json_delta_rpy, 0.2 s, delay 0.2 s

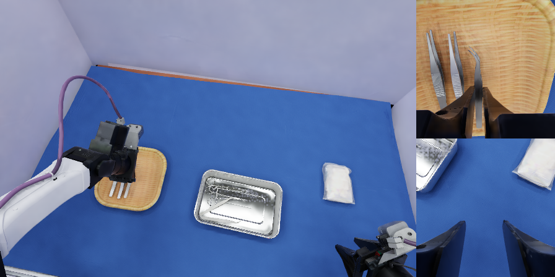R 237 -316 142, 74 40 -54, 47 -88 0, 44. L 339 264 46, 38 0 -92, -1 -100 0, 9. Camera 143 -1 749, 45 7 -89, 17 -99 0

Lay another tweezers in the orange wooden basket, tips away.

{"right": {"grip": 0.50}, "left": {"position": {"x": -0.1, "y": -0.6, "z": -4.6}, "rotation": {"roll": 0.0, "pitch": 0.1, "yaw": 0.1}, "grip": 0.00}}
